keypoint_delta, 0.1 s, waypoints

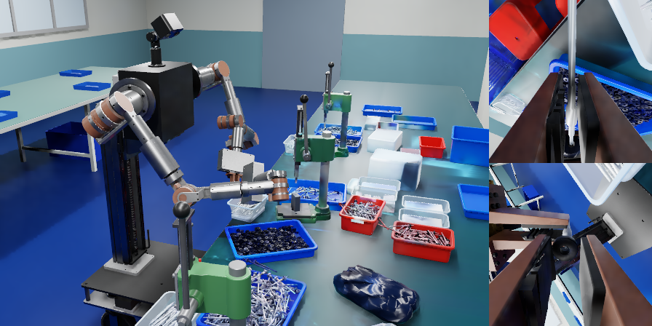R -19 712 1668, -47 49 73, -6 81 -58, 14. L -41 730 1718, -7 81 -59, 88 33 35, 7. Camera 885, 0 34 94, 100 0 0

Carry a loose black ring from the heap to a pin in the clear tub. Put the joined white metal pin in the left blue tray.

R494505507500506496500498500 L500499500495498495508503501
